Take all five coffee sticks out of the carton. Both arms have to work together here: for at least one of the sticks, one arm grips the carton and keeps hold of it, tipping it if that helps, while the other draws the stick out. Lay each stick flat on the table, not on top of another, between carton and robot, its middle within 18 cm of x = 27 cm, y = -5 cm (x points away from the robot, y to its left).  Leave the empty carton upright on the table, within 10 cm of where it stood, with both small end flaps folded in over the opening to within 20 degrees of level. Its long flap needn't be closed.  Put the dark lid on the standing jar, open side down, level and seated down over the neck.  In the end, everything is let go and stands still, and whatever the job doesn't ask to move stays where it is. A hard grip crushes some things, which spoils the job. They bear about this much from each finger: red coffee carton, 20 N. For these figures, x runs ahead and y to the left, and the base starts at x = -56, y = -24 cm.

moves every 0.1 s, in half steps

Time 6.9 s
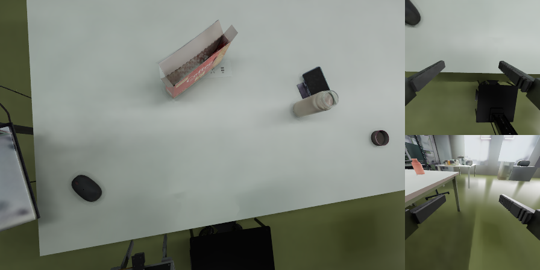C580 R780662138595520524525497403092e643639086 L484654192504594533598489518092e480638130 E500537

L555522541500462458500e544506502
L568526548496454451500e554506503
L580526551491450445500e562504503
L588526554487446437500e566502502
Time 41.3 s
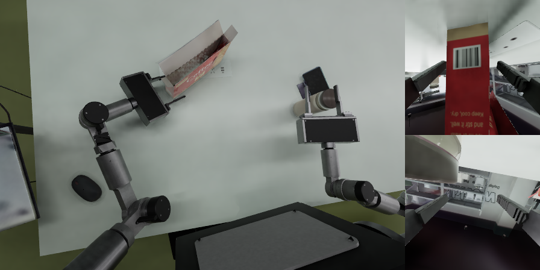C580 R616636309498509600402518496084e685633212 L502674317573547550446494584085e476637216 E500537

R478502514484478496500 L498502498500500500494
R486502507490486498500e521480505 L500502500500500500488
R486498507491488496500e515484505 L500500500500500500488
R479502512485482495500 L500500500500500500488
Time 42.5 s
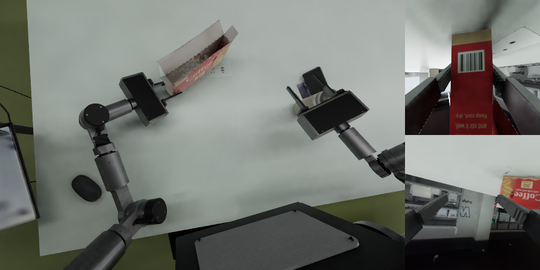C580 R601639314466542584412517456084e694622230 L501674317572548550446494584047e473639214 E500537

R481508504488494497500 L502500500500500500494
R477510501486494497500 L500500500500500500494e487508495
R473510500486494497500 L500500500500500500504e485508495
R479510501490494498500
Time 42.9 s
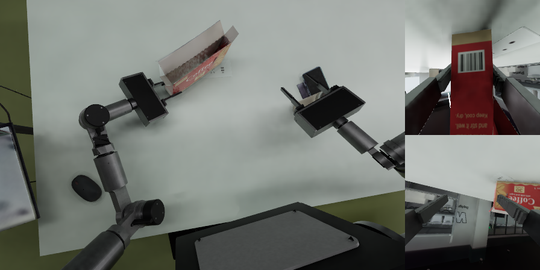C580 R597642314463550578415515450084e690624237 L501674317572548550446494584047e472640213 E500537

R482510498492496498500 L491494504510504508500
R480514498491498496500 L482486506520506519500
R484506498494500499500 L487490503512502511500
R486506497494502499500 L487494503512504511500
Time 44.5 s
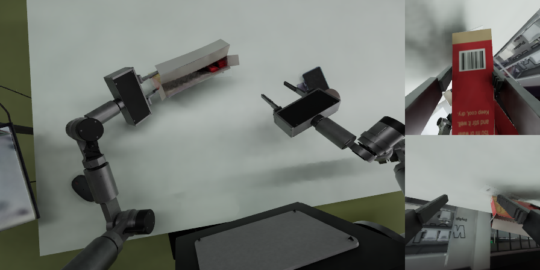C580 R584651310470566569413511451084e668634255 L487668322560547565474435571045e464645207 E500537

R481514494493504496500 L480494506525508518500
R485510495e475500521 L487496503516506512500
R487508495496502499500e482498518 L489496504516506510500
R483514494495504497500 L482494506525510516500
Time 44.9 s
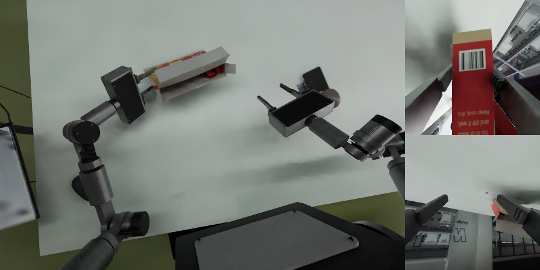C580 R581654309473570566412511453084e662635259 L483666324559543569486422561045e459646205 E500537

R487508495 L489498502514506509500
R485508495496502499500 L489496504516506510500
R481514492492502498500 L484492507525510516500
R477514491492502498500 L480490506527512518500
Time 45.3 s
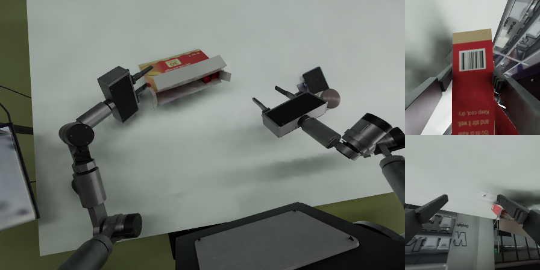C580 R578656308475573564412510454084e656636260 L479665325558538572499412548045e454647203 E500537

R477514491492504498500 L480488506527512516500
R487508495 L491492502515508507500
R487508495496502499500 L491494502515508507500
R481512492495502497500 L483492504525512516500
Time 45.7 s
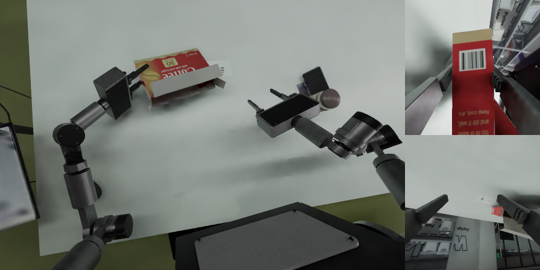C580 R575659306478576561411510456084e650637262 L476663326560533573512406532045e447647202 E500537

R476512488493502496500 L478494507527512516500
R476512488494504499500 L480498508528512514500
R476512488494504499494 L482494506524512512500
R478512489492502498494 L485488505521512509500
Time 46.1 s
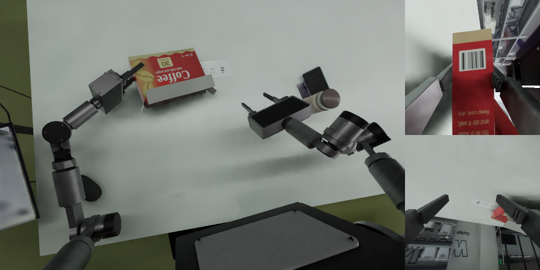C580 R570661304481579558410509457081e642638262 L471662328563525573526404511045e439646203 E500537

R476510488494502499488 L487480503519510508500
R476510488494502499488 L489476502519510508500
R476510488494502499491 L498478498519510508500
R476510488494504499495 L503476495521508507500
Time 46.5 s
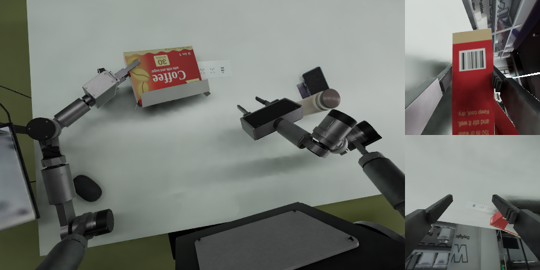C580 R565664301483582554409508458067e635639263 L468657329566519572534406493045e435645204 E500537

R478510487494502499500 L510478492519506506500
R476510487494502499500 L512478490518506504500
R476508487494502499500 L512482490516506504500
R476508487494502499500 L510484492512504503500
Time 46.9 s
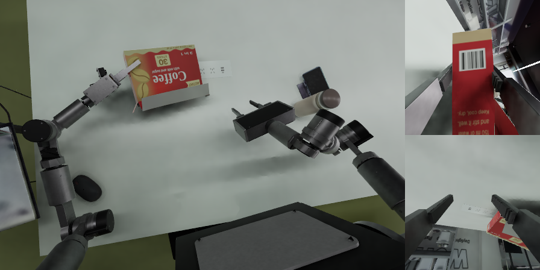C580 R560666298484585551409507460066e629639262 L470653327568512572538410479045e436645204 E500537

R476508487496502501500 L508486492510504502500
R474508486496502501500 L510486490510504502500
R485504493 L508492494506504501500
R485502493496502499500 L508494494506504501500
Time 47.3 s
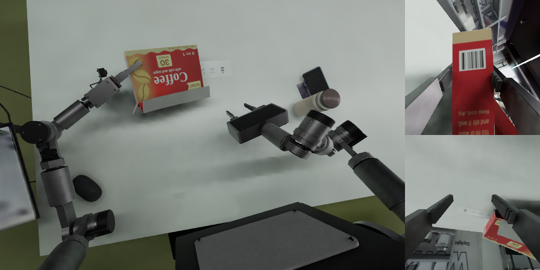C580 R556667296485586549408506461066e624639262 L471650326570509571540413471045e436645203 E500537

R480506487 L508490494508504502500
R476506487496502499500 L508488492508504500500
R476506487 L508488490510504502500
R486504491 L508494494
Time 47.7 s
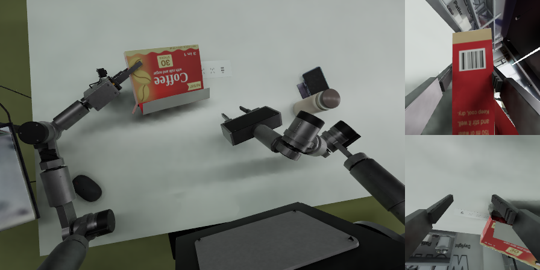C580 R552668294486587547408506462066e619639261 L472648325571505570541416464045e436646203 E500537

R486504491496502501500 L508494494504502501500
R478506487494502501500 L508488492508504502500
R483502492 L508492492
R485502493 L505500495
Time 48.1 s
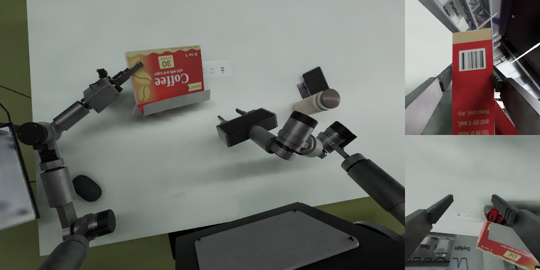C580 R548669291486588545408505462066e616639260 L473646324572503569542419460045e436646203 E500537

R480506487496502499500 L503502497
R477506485 L502502498
R476506487496502501500 L504502499
R485502493 L505502497
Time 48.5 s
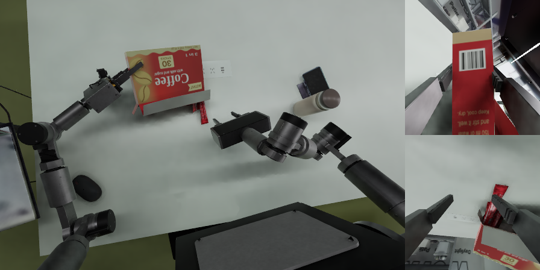C580 R544670289487590542407504463066e611638259 L473646324572503569542418460045e436646203 E500537

R486502491498502500500
R478506487496502499500
R476506487496502499500
R476506487496502499500
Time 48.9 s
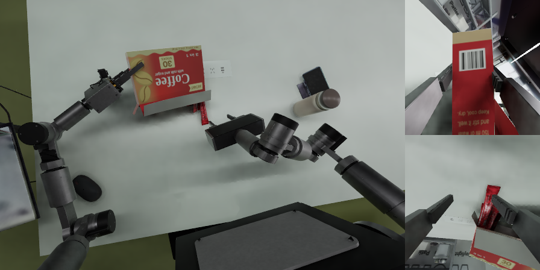C580 R540672286488591540406503465066e607638257 L473646324572503569541418460045e436646203 E500537

R484504490
R484504490496500501500
R480504489
R487502493498502500500
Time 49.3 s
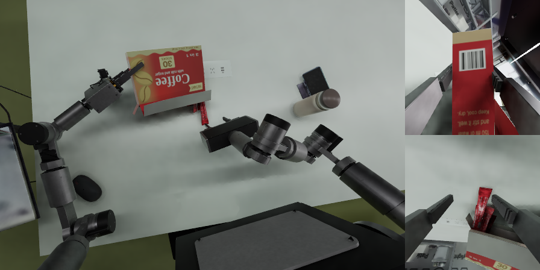C580 R536672284488592538406502465066e604637256 L473646324572503569541418460045e436646203 E500537

R487504493
R484504490496502501500
R484504490
R485504493
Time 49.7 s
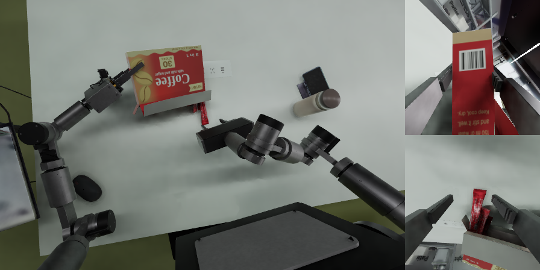C580 R533673283489593536406502466066e601637255 L473646324572503569541418460045e436646203 E500537

R485502493498502500500
R488502491
R489502493
R491504494498500500500
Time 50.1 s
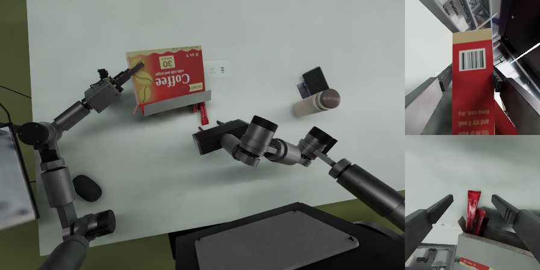C580 R531674281489593535406502467066e599636254 L473646324572503569541418460045e436646203 E500537

R491502494
R491502496498500500500
R491502496
R493502496498502500500
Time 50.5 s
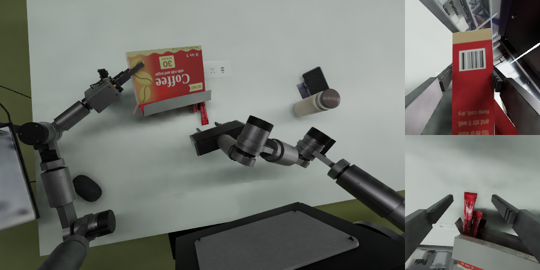C580 R529674280490594534406502467066e597636253 L473646324572503569541418460045e436646203 E500537

R495502497
R495500497
R495500497
R497502497
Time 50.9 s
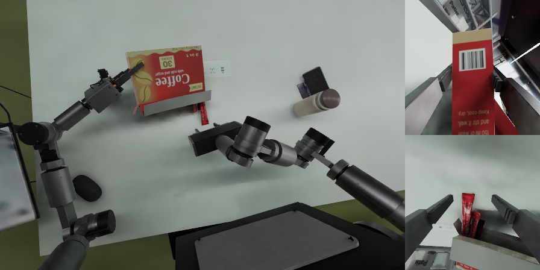C580 R528675279490594533405501468066e596635253 L473646324572503569541418460045e436646203 E500537

R496502499498500502500
R496500499
R497500497e494502490
R497502497e492502488
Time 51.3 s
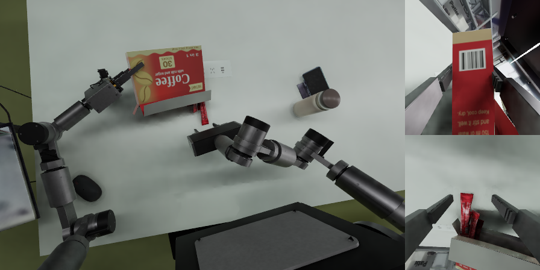C580 R527675279490594533405501468066e595635252 L473646324572503569541418460045e436646203 E500537

R497502497
R497502497
R495502497
R494500499498502500500
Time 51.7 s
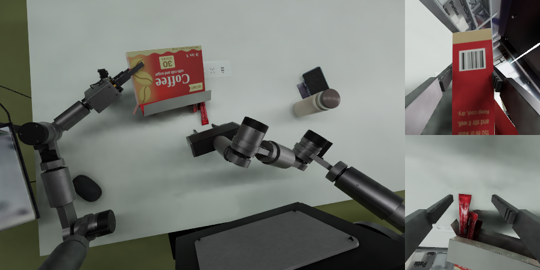C580 R526675278490594532405501468066e595635251 L473646324572503569541418460045e436646203 E500537

R496500499
R497502497
hold
hold
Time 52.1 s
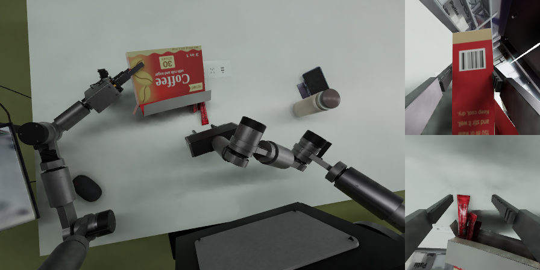C580 R526675278490594532405501468066e594635251 L473646324572503569541418460045e436646203 E500537

hold
hold
R506508501496506499476
R511516505492512498476
R515518505492512498485
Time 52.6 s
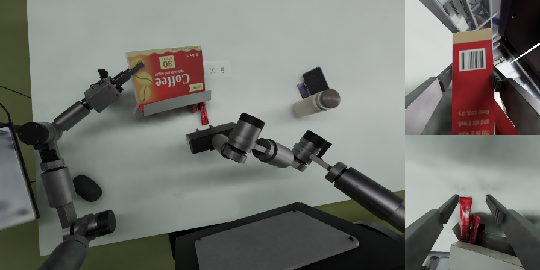C580 R527677278492595529404500473045e594635251 L473646324572503569541418460045e436646203 E500537

R516520503492512498495
R511518505494512499500
R510514508497510497500
R505510515497506497500
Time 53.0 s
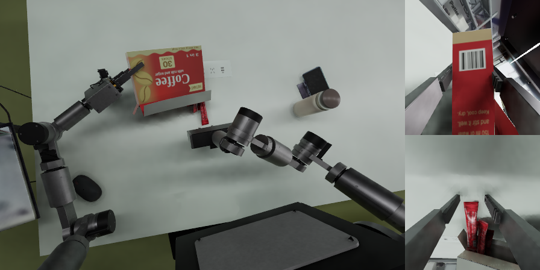C580 R530681280496597526402501481042e594635250 L473646324572503569541418460045e436646203 E500537

R497506522
R495502523
R497502524
R497502524
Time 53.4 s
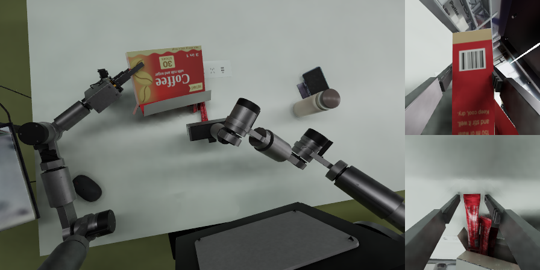C580 R529681285497597526402501482042e594634252 L473646324572503569541418460045e436646203 E500537

R495502523
R497500514
hold
R500500500500500500460
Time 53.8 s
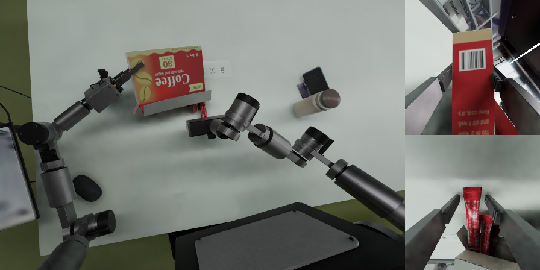C580 R528682287497597526402501482037e593633254 L473646324572503569541418460045e436646203 E500537

R500500500500500500460
R500500500500500500468
R500500500500500500476
R500500500500500500477
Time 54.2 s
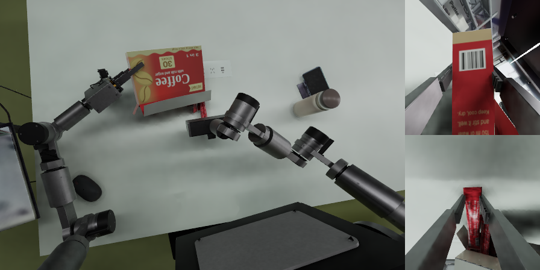C580 R528682287497597526402501482023e593633254 L473646324572503569541418460045e436646203 E500537

R500500500500500500477
R500500500500500500478
R503500488498500500490
R505498477494500501490
R504496472492500500490
R504496472494500499490
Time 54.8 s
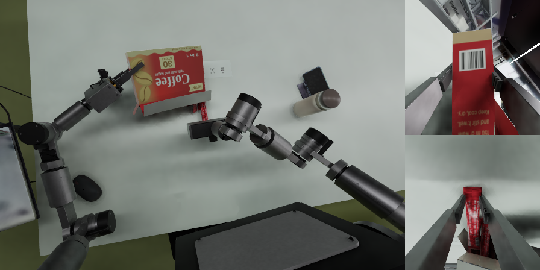C580 R530681283497598522402501482023e593634253 L473646324572503569541418460045e436646203 E500537

R506496475494500499490
R504494472492500498490
R506496475494500499490
R507496477494498499490
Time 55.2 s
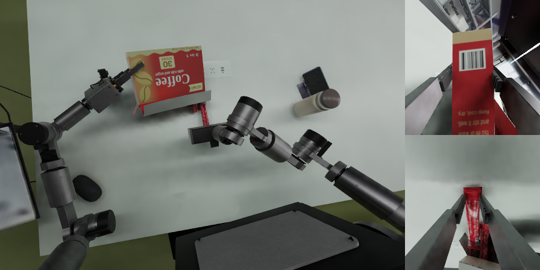C580 R531680278498598517402501482023e593634251 L473646324572503569541418460045e436646203 E500537

R512498482494498499490
R513498487494500499490
R515498489494498499490
R518498492494496499490
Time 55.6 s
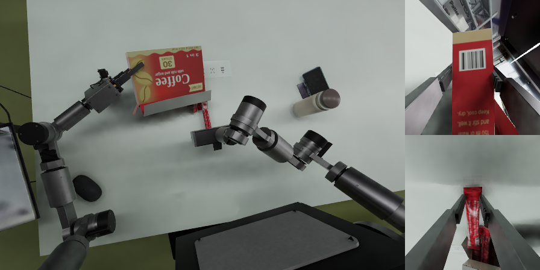C580 R533679275498599513402501480023e594635251 L473646324572503569541418460045e436646203 E500537

R523500497494496499490
R524502501494498499490
R526502504494498499490
R528500504496496499490
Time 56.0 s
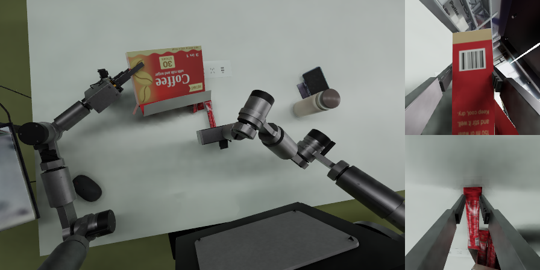C580 R538679275499600509402501478023e597636253 L473646324572503569541418460045e436646203 E500537

R527500506496496499490
R527502506494496499490
R527502506494496499490
R527502506496496499490
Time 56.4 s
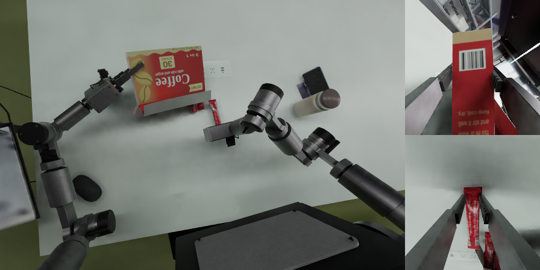C580 R544679276499600505403501475023e601637254 L473646324572503569541418460045e436646203 E500537

R527502506496496499490
R528502504495496497490
R527500506495496497490e512504501
R525500506494496499490
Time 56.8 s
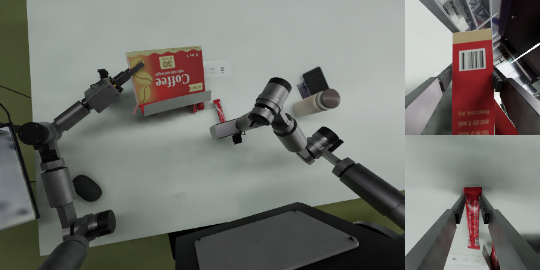C580 R550680277501600501404501471023e604637256 L473646324572503569541418460045e436646203 E500537

R516502502
R516502504498498500490
R521502505498496500490
R516500504
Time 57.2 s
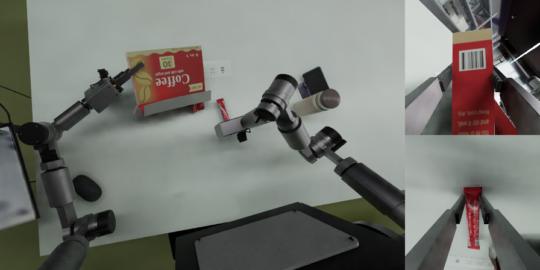C580 R553680278501600499405501469023e607638256 L473646324572503569541418460045e436646203 E500537

R514502503498498500490
R516506504
R512506503
R510506502
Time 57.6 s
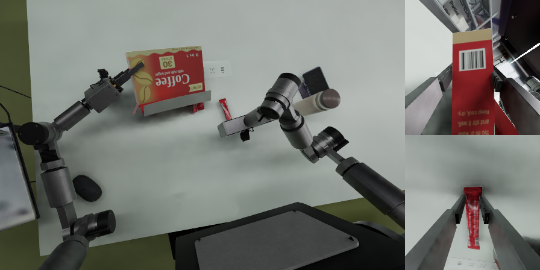C580 R556681278501600498405501468023e609639257 L473646324572503569541418460045e436646203 E500537

R510506502
R510506500
R504504499498500500514
R500502500500500500514
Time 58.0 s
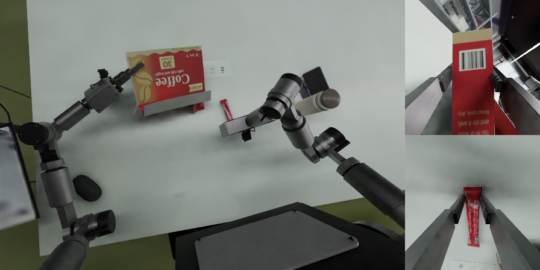C580 R558682278501600498405501468030e610639256 L473646324572503569541418460045e436646203 E500537

R500500502500500500510
hold
hold
hold
R500488500
